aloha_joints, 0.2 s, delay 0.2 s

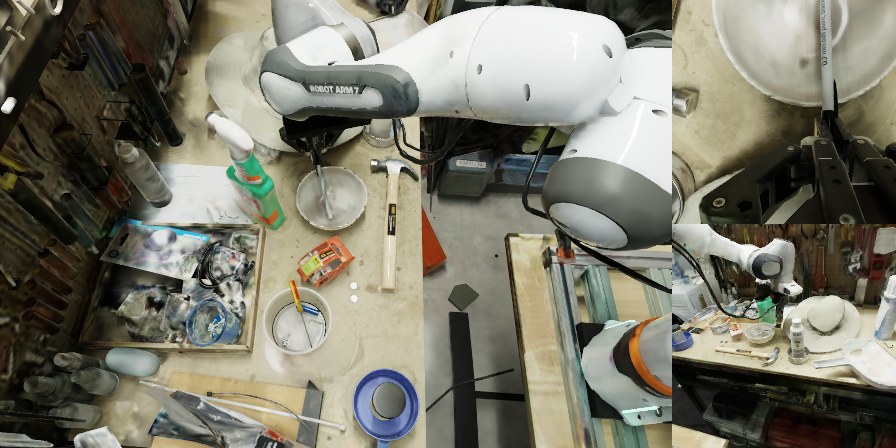R joints -18 40 -20 -80 20 112 28, 594 -352 65, -5 16 -99, 95 32 0, 9. Camera 508 162 790, 4 -45 -89, -100 -8 -1
[-0.313, 0.697, -0.346, -1.404, 0.345, 1.951, 0.489, 0.10]

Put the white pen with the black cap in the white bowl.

[-0.310, 0.693, -0.349, -1.407, 0.342, 1.940, 0.493, 0.00]
